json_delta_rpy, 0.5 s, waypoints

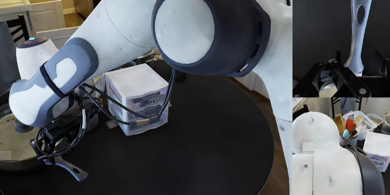R 575 291 113, -2 -1 -100, -43 90 0, 60. Camera -49 302 702, 76 -33 -56, -40 -91 0

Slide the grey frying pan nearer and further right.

{"arm": {"position": {"x": 2.0, "y": 2.1, "z": -35.9}, "rotation": {"roll": 0.7, "pitch": -0.8, "yaw": -0.6}}}
